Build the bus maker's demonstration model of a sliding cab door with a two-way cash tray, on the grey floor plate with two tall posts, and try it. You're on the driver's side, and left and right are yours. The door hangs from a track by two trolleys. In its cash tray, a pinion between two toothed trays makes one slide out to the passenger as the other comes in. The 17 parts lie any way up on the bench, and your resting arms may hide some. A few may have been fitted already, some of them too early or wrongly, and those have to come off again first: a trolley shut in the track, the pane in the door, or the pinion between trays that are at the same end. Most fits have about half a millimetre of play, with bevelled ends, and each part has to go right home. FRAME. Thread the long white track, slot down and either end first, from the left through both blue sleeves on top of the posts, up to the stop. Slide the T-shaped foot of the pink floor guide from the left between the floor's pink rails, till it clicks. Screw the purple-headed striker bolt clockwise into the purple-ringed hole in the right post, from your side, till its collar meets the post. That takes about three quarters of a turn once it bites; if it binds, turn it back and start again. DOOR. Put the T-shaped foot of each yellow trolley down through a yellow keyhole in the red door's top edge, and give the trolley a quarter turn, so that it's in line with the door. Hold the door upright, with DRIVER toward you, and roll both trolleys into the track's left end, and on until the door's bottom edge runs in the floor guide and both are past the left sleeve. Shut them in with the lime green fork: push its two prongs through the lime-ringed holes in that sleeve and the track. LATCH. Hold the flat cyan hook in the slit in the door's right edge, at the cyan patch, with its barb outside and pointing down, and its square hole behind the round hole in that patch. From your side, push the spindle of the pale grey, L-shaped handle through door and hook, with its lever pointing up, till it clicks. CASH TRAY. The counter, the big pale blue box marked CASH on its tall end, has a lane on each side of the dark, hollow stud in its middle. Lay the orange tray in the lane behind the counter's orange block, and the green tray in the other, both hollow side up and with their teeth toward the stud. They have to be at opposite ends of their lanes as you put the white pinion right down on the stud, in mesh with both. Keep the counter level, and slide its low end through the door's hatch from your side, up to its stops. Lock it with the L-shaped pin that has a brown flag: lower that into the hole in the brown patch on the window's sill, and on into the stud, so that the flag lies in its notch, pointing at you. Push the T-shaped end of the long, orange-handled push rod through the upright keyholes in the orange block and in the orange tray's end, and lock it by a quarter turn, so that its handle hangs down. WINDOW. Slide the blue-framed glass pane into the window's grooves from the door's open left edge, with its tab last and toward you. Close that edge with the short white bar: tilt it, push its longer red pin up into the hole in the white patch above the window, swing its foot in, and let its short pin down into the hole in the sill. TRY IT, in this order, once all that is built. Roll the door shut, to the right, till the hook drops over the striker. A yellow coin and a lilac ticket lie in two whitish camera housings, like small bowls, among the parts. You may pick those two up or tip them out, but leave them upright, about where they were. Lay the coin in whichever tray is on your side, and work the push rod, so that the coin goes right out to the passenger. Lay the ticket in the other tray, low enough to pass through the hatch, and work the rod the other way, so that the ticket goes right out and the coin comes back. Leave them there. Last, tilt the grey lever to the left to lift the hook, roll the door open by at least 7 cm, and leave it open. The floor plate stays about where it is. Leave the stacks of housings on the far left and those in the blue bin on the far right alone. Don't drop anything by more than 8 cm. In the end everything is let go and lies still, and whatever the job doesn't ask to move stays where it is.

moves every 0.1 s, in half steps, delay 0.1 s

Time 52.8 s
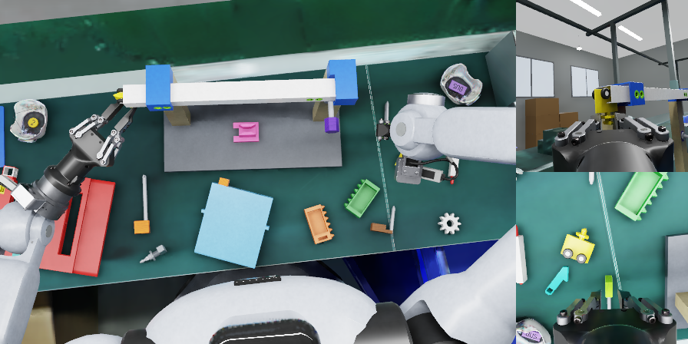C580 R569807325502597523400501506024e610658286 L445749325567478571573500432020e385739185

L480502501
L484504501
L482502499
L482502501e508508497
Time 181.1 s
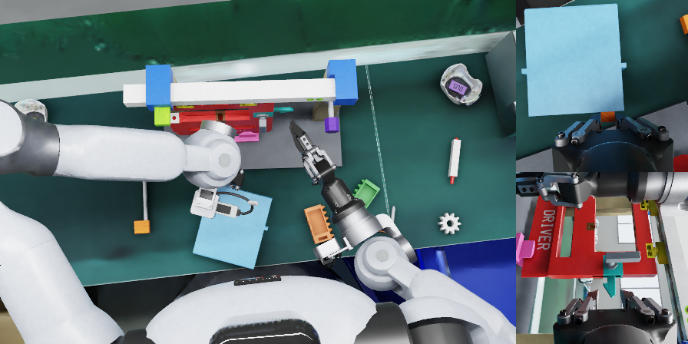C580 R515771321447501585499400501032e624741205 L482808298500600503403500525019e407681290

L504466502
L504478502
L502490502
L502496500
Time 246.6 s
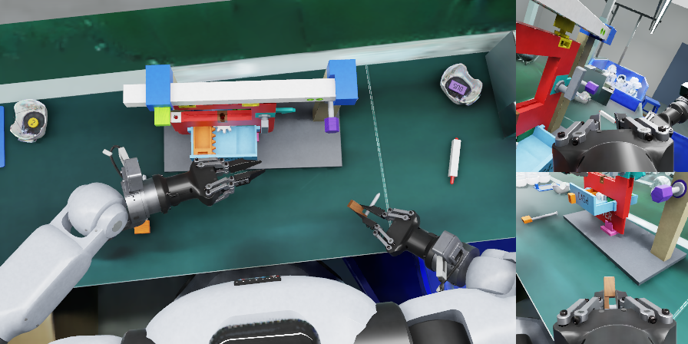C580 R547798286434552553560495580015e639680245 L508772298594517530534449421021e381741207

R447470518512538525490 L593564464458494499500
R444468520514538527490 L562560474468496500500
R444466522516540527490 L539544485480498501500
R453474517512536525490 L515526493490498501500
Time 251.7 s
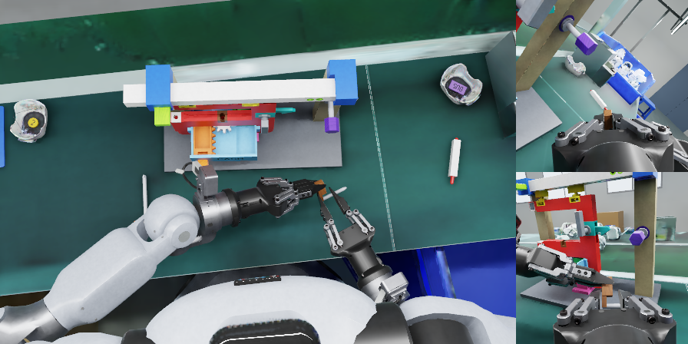C580 R532787290454523586589505546026e639715217 L533786294593524527536431437011e394756216

R524486446 L498496498504506504490
R526484438 L494490494510512507490e480482533
R524488444 L491478487517522511490e468468550
R519492453 L489474481523530518490
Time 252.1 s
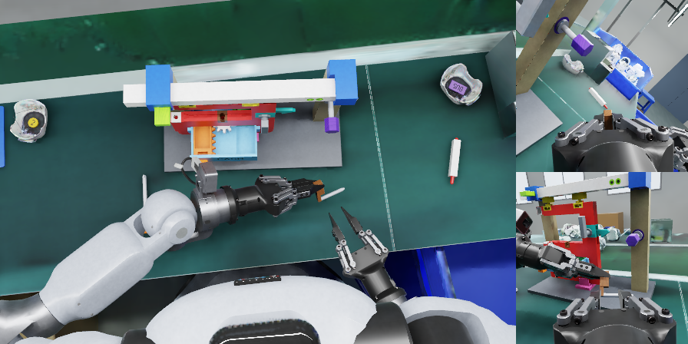C580 R538784279454523586589506546026e641708218 L531785293594527520533437430011e391753221

R510494475 L485464479529536520490
R503500490 L486460477531538522490
Re499496490 L481460479533540522490
Re499498490 L482458477533542522490e474434586
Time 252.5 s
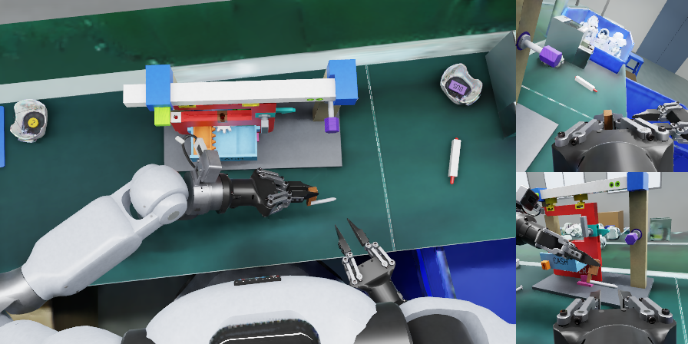C580 R539784276454523586589506546026e641706219 L528778288592540502520458411011e386745234

L475464482532542524490e476424591
L471466484534542524490
L466466492532542524490
L464466496532542524490
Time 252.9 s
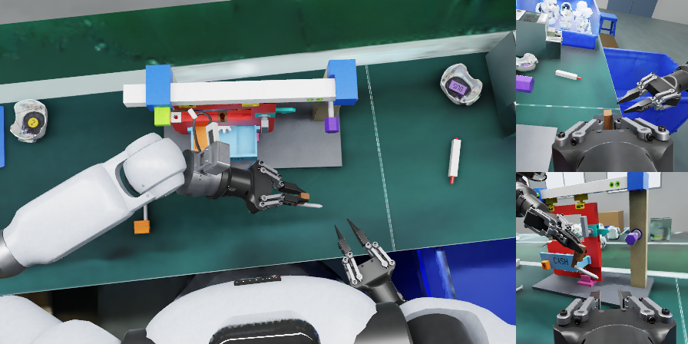C580 R539784276454523586589506546026e641706218 L523772285583554488500478402011e383733248

L462466505532540524490e495410574
L457468507532540524490e497402568
L451472515534542524490
L449474516533542522490
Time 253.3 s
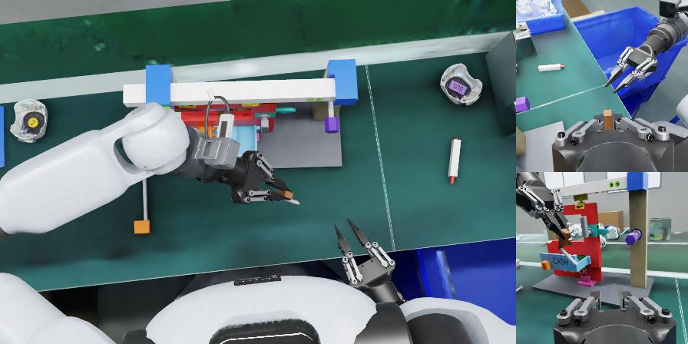C580 R539784276454523586589506546026e641706218 L513765286565573479468501405011e383715262

L448476522532540524490
L448478526532540524490
L452482529532542524490
L454488531532542524490e514420531
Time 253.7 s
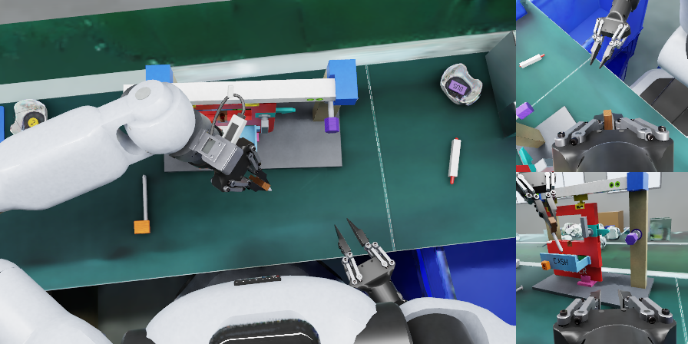C580 R539784276454523586589506546026e641706218 L502761291544588481440513421011e385701270

L458494531532542524490e516418527
L458498533532540524490
L462504533530540524490
L468508532530542524490e523434520
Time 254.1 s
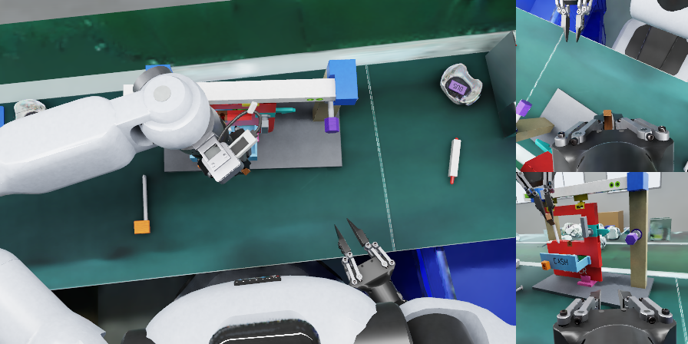C580 R539784276454523586589506546026e641706218 L493760298524597493418517446011e389688275

L472512532530542524490e525426518
L469514536532542526490
L469518536530542526490
L472518532530542524490
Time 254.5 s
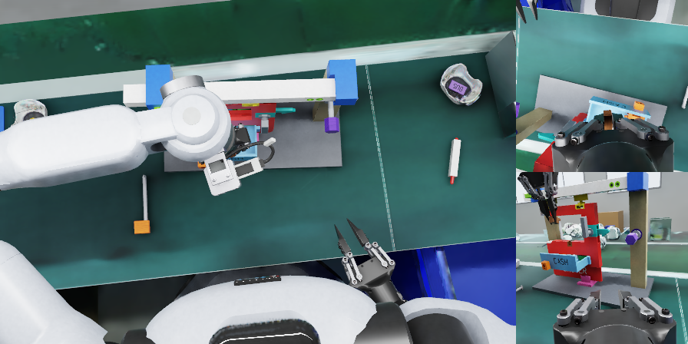C580 R539784276454523586589506546026e641706218 L487763307507599512403510477011e393677279

L478516529525536520490e522442504
L482514523519530517490e524438504
L482510531511516513490
L492510524
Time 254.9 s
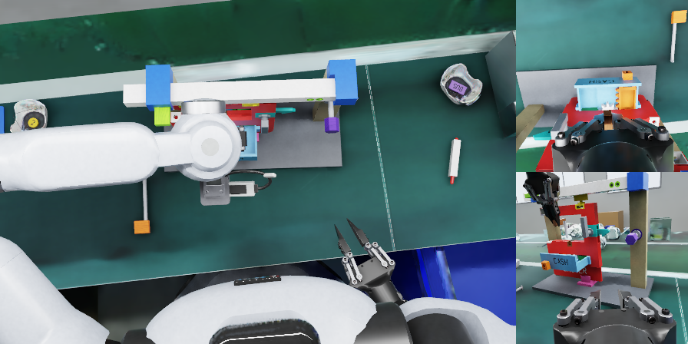C580 R539784276454523586589506546026e641706218 L484765312500597525400501496011e396670280

L498504524
L501504520e512474501
L501506512e512468499
L495502510
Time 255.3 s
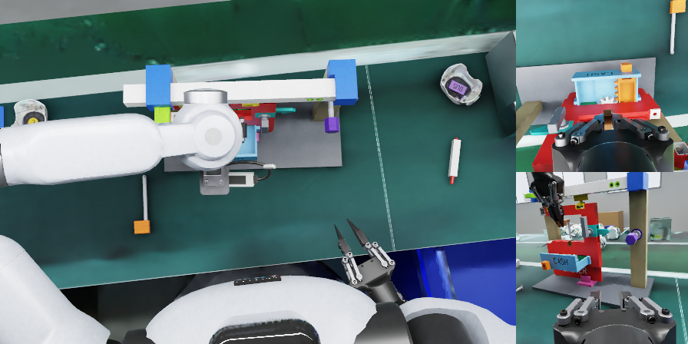C580 R539784276454523586589506546026e641706218 L484765317500597526400500498011e398667280

L496502502
hold
L500502498
L500504498
L500504498
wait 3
L500502496
L500504496500498498490
L500506496
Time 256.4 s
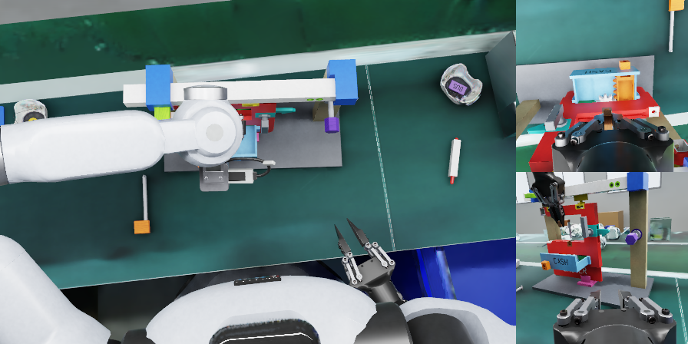C580 R539784276454523586589506546026e641706218 L484766317500597526400501497011e399665280

L498508496e504488498
L498508498e508484501
L498504500
L498504500
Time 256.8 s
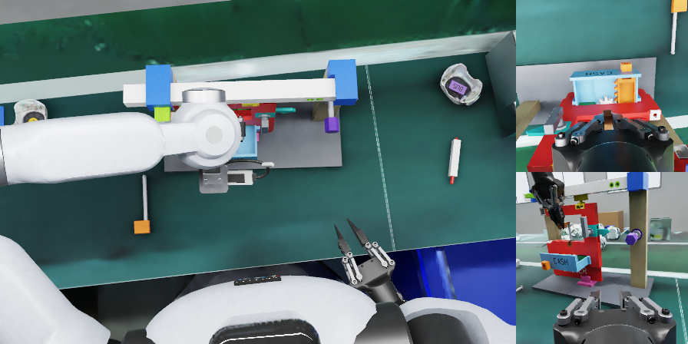C580 R539784276454523586589506546026e641706218 L483767317500597525400501497011e399664280

L500504500
L500506500
L500508500
L500508498
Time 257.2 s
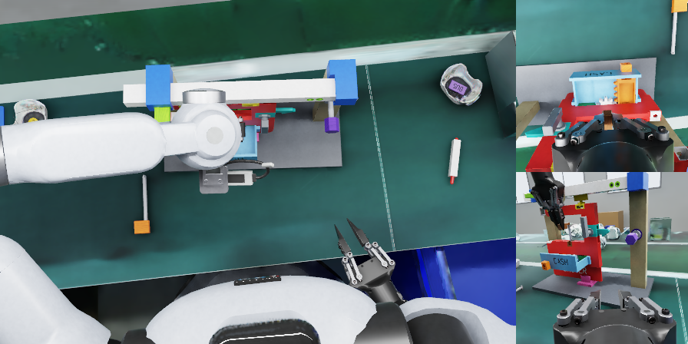C580 R539784276454523586589506546026e641706218 L483768317500597525400501497011e400664280

L500506498e506492502
L500506500e506492502
L498504500
L500506500
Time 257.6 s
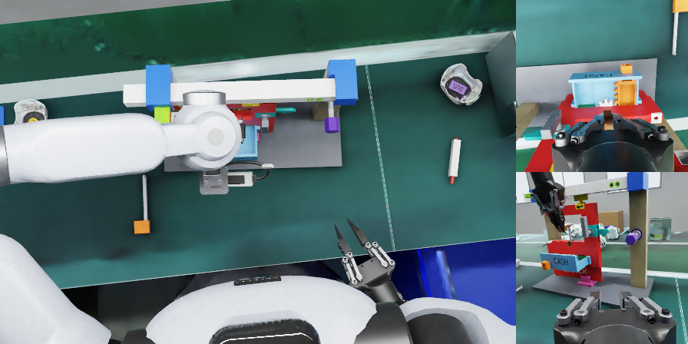C580 R539784276454523586589506546026e641706218 L483770317500597525400501497011e400664280

L500506500
L500508500
L500510500
L500510500
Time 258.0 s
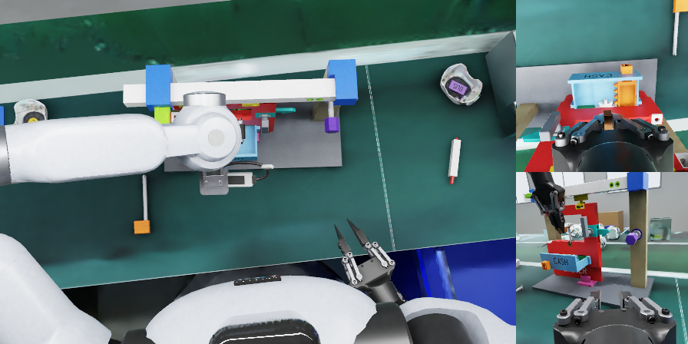C580 R539784276454523586589506546026e641706218 L483771317500597525400501497011e400664281

L500510500
L500506500
L500504500
hold
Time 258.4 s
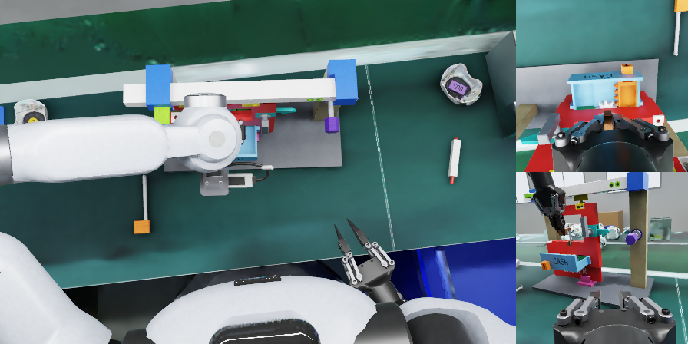C580 R539784276454523586589506546026e641706218 L483772317500597526400501497011e401665281

hold
L500510500
L500518500
L500522498
L500522498
L500520498
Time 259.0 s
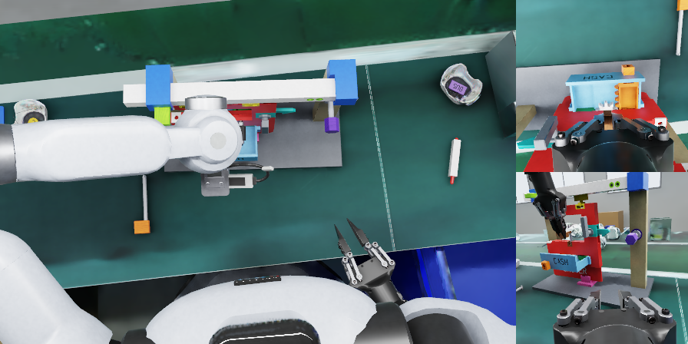C580 R539784276454523586589506546026e641706218 L484775317500597526400501497011e401666282

L500520498
L500522498
L498522498
L498516498
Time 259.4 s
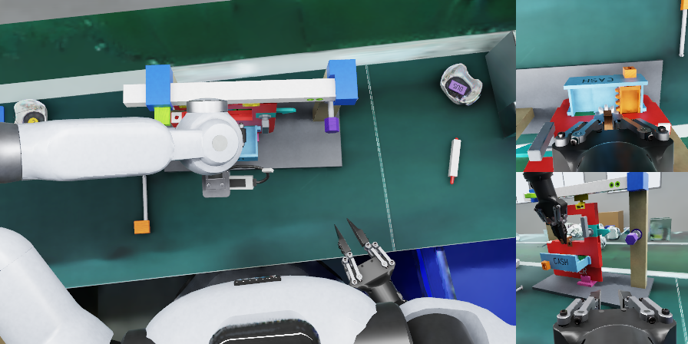C580 R539784276454523586589506546026e641706218 L484779317500597526400501497011e402668283

L500510498
L500508498
L500508498
L500506498
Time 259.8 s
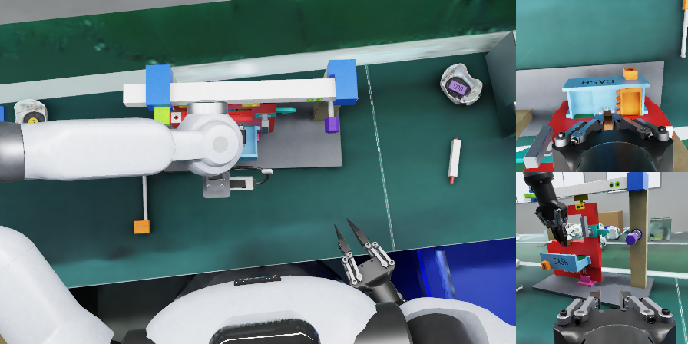C580 R539784276454523586589506546026e641706218 L484781317500597526400501497011e402669284

L500506498
L500508498
L500508498
L500508498
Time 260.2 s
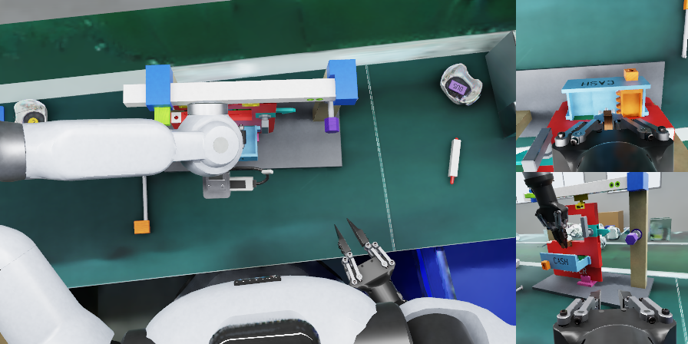C580 R539784276454523586589506546026e641706218 L484782317500597526400501497011e402670284

L500508498
L500508498
L500508498
L500508498
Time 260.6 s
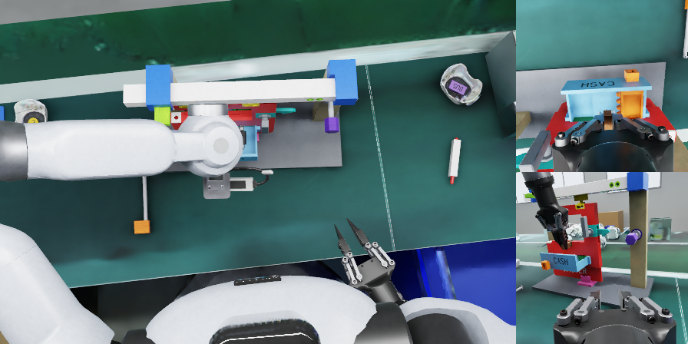C580 R539784276454523586589506546026e641706218 L484783317500597526400501497011e403670285

L500506498
L500504498
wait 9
L498502498500500500514
L498502498500500500506
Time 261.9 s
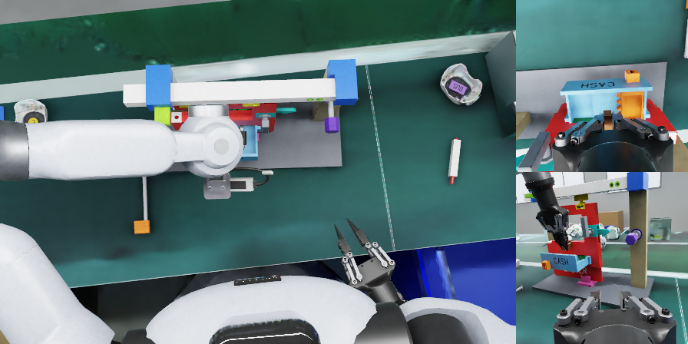C580 R539784276454523586589506546026e641706218 L484784317500597526400501497012e403671285

hold
hold
hold
hold
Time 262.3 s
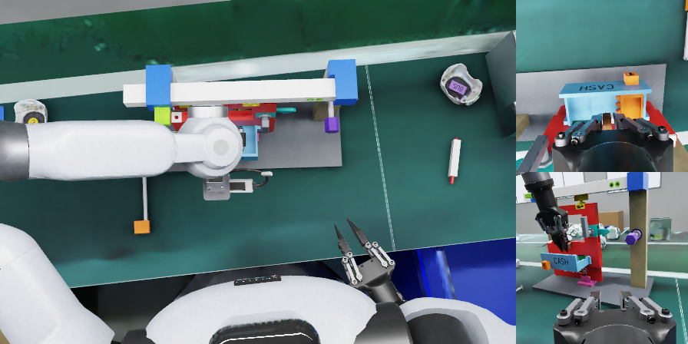C580 R539784276454523586589506546026e641706218 L483784316500597525400501497017e402670284

L502484498
L502470494
L487466479498500500500
L474470466494500502500
L451490449490500501526
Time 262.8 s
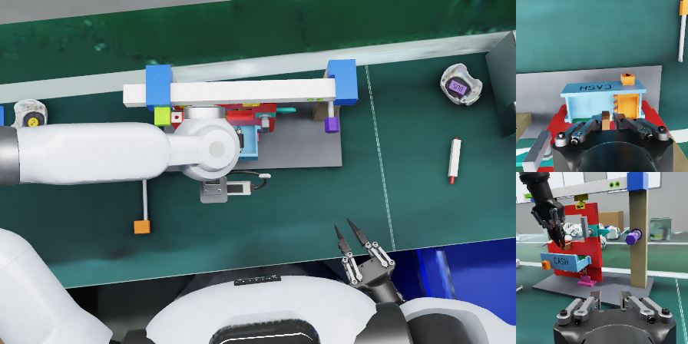C580 R539784276454523586589506546026e641706218 L482779314500597524400501496017e399669282

L438506440488500499526
L425526429486498499519
L425536429486498501505
L423546426486500501500e434538433
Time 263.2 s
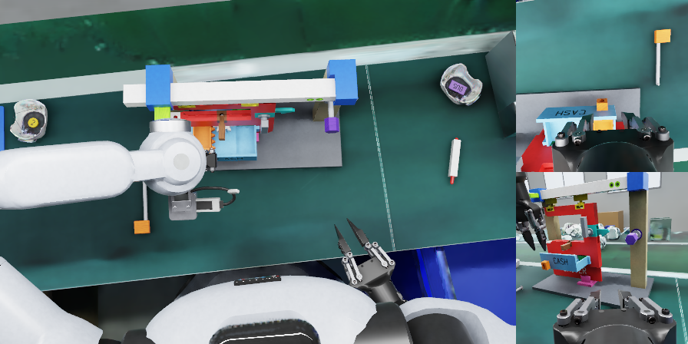C580 R539784276454523586589506546026e641706218 L467782300500599516400501495043e386671269

L427550429486500501500e437544429
L429560427484498499500
L431562431484498499500
L431568431484496501500
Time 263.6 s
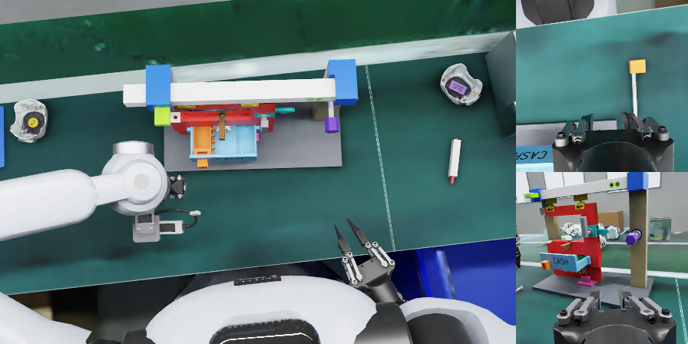C580 R539784276454523586589506546026e641706218 L453793288500600507400501495043e376678256

L432570433486498501500
L444560442488498501500
L453548453488496501500
L470532470492498499500
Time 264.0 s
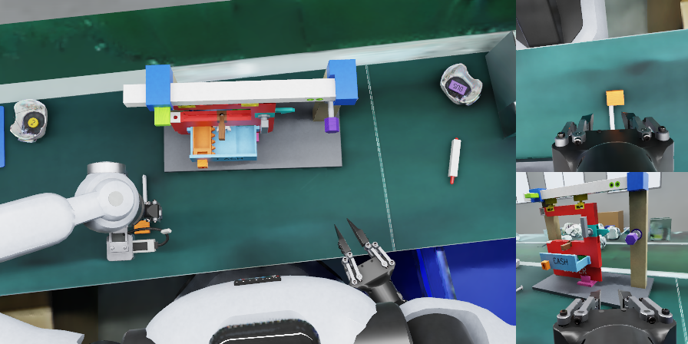C580 R539784276454523586589506546026e641706218 L442804277500600499400500494043e370683246

L477522480e490516475
L489512489
L496504496
hold
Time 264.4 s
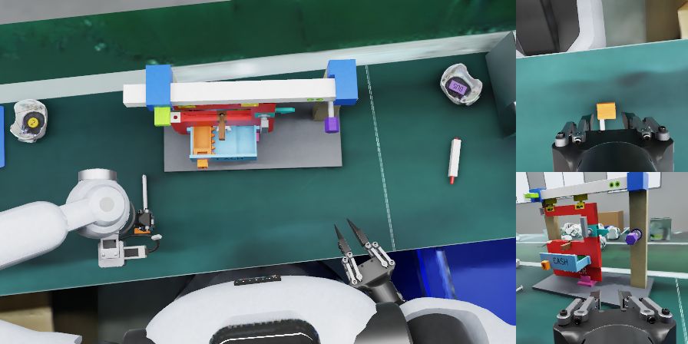C580 R539784276454523586589506546026e641706218 L439807274500600497400500493043e369685243

hold
L498518502
L498530502
L498532500
L498528496
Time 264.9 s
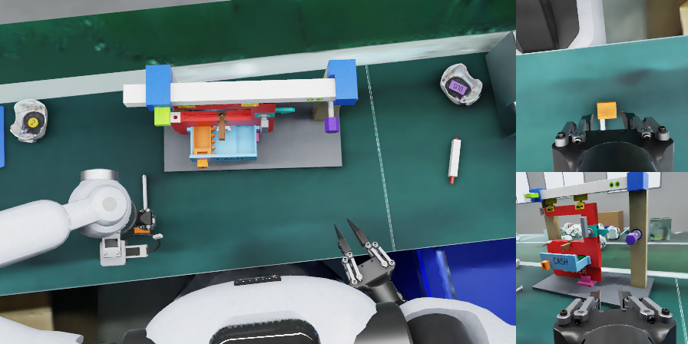C580 R539784276454523586589506546026e641706218 L439811275500600498400500493043e369686245

L498522496
L496518496
L496516498
L498516498
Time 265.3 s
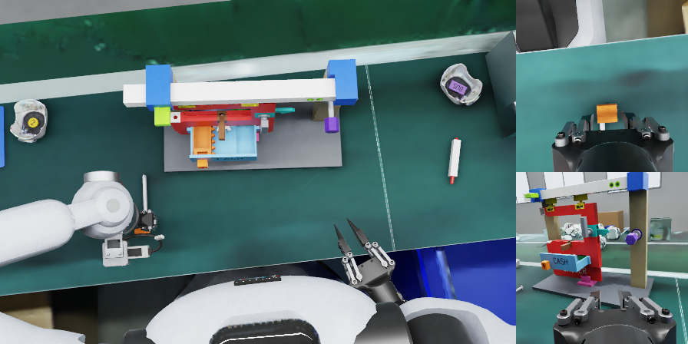C580 R539784276454523586589506546026e641706218 L439815275500600498400500493043e370687247

L498514498
L498512498
L498510498
L498508498
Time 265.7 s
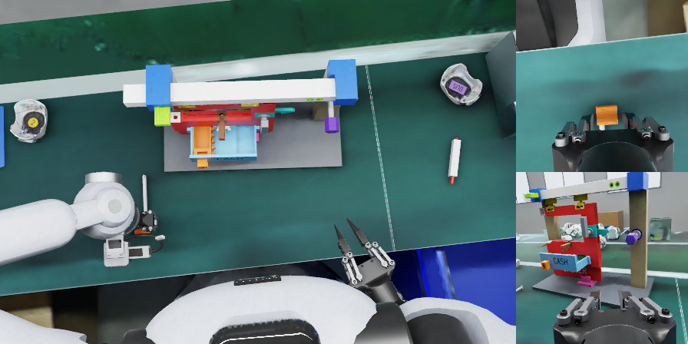C580 R539784276454523586589506546026e641706218 L439817275500600497400500493043e371688248

L498506498
L498504498
L498502500498500502460
L498502500498500502460
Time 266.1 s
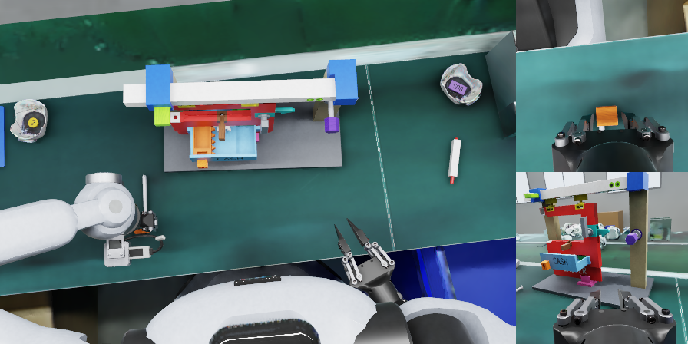C580 R539784276454523586589506546026e641706218 L439817275500600497400500493032e371688248

L500502500500500500469
L500502500500500500471
L500502500500500500471
L498502500500500500471
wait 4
L500488500
L500476500
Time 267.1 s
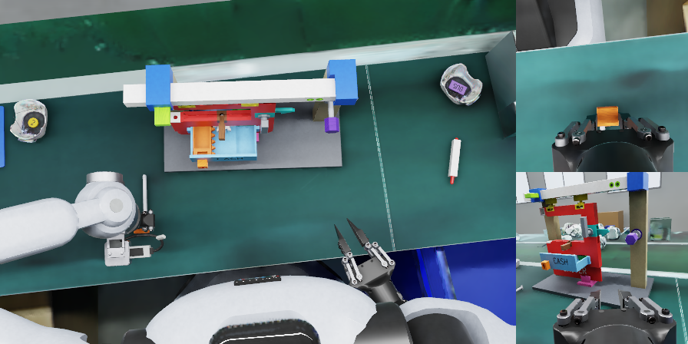C580 R539784276454523586589506546026e641706218 L439817275500600497400500493030e371688249

L512460499
L524450500502502500490
L548448501
L564452498504502498490
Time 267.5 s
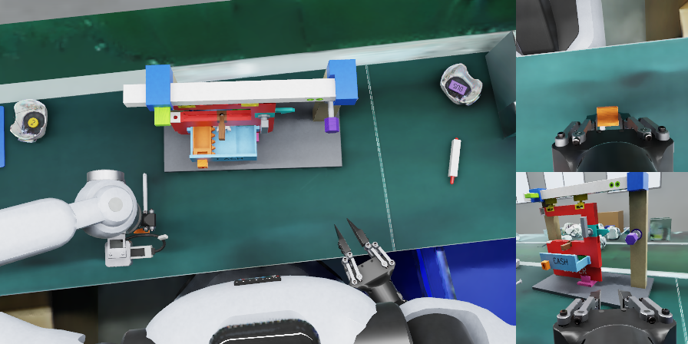C580 R539784276454523586589506546026e641706218 L443808274499600497400499493030e372686250

L576456499504504498490e526502556
L582460496
L588462496
L587462494500506500490
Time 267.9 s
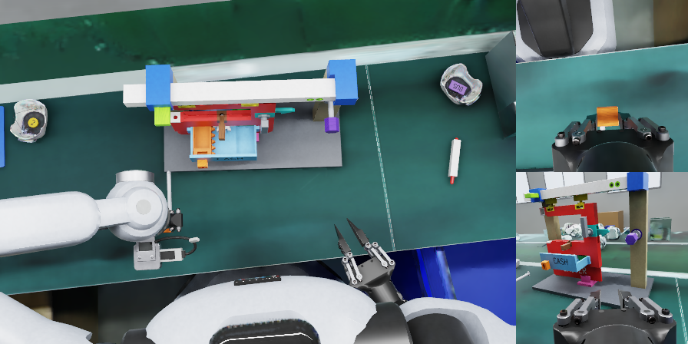C580 R539784276454523586589506546026e641706218 L459800274499600499400499494030e378685261

L573468495500506500490
L560474496
L538484499498504500490
L524490500
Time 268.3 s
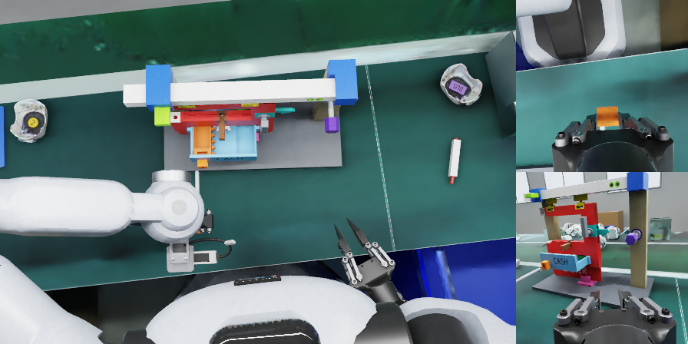C580 R539784276454523586589506546026e641706218 L471795273500600498400500497030e386684273

L510496501
L504498500
hold
hold
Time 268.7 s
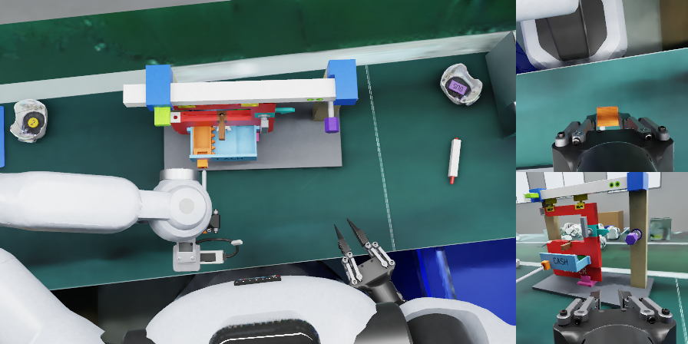C580 R539784276454523586589506546026e641706218 L472794273500600498400500498030e388684275

L498498500
L496496500500496500490
L496496506
L497496510
L499498512
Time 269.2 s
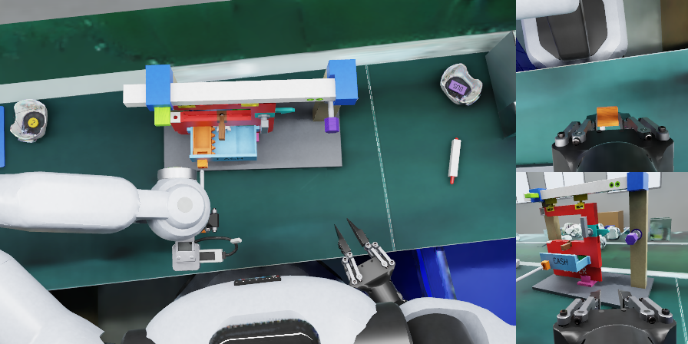C580 R539784276454523586589506546026e641706218 L471794274500600498400500496030e387684274

L499500514
L501498514
L501498516
L501498520
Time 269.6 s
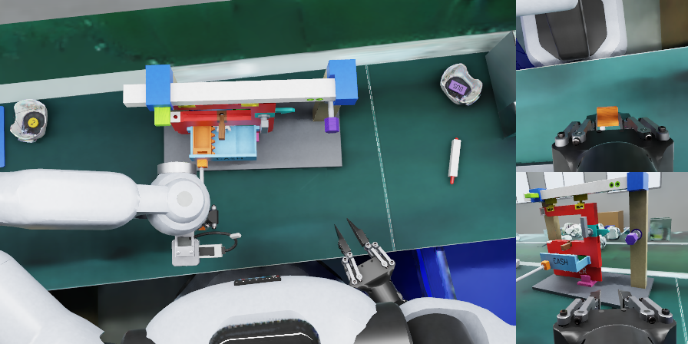C580 R539784276454523586589506546026e641706218 L471794275499600497400499496030e387684274

L500500500500500500490
hold
hold
hold
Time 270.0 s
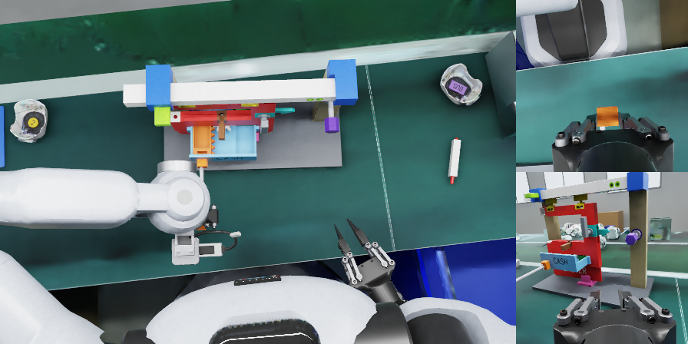C580 R539784276454523586589506546026e641706218 L471794275499600497400499496030e387684274

hold
hold
L498498500502504500490
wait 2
L500500504
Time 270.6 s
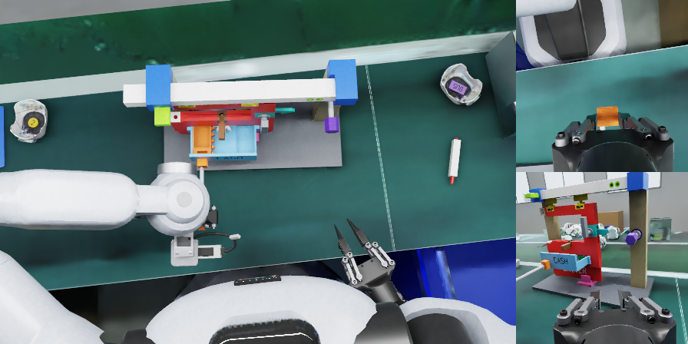C580 R539784276454523586589506546026e641706218 L471794275499600498400499497030e387683274

L499500508
L499500510
L501498514
L501498518
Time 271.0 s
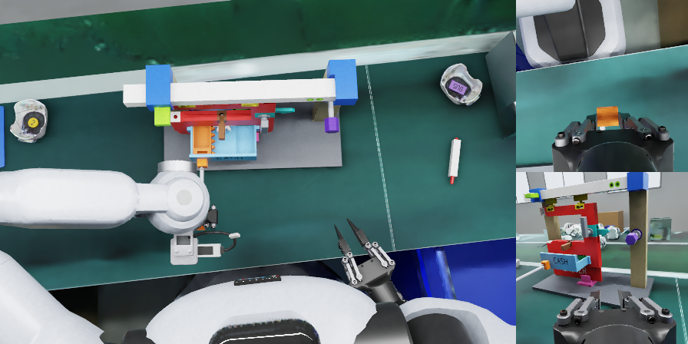C580 R539784276454523586589506546026e641706218 L471794275499600496400499498030e387683274

L500498524
L500500500500500500490
hold
hold
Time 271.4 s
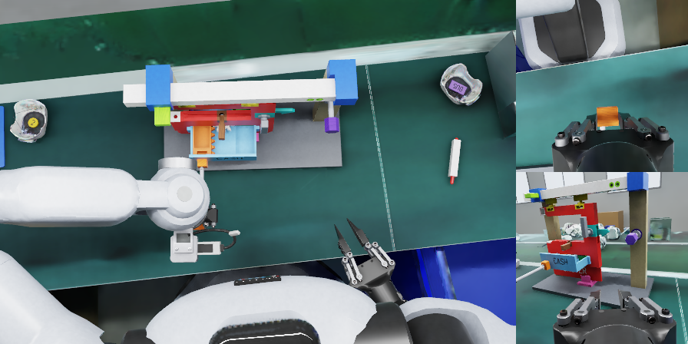C580 R539784276454523586589506546026e641706218 L471794275499600496400499498030e388683274

hold
hold
L500500498
L500498494
L500500494
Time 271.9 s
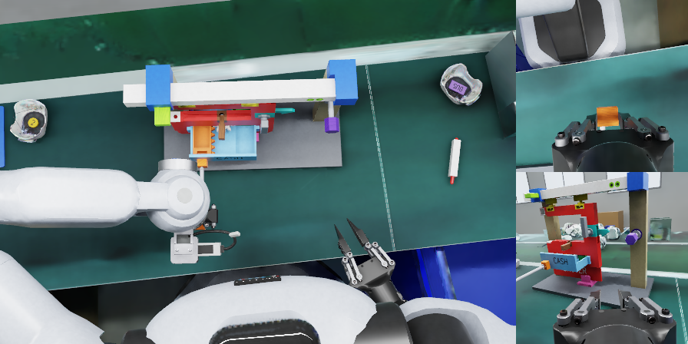C580 R539784276454523586589506546026e641706218 L471794275499600496400499498030e388683274

L500500496
hold
L500500496
L500500496
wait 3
L500498496
L502496496
L502498498
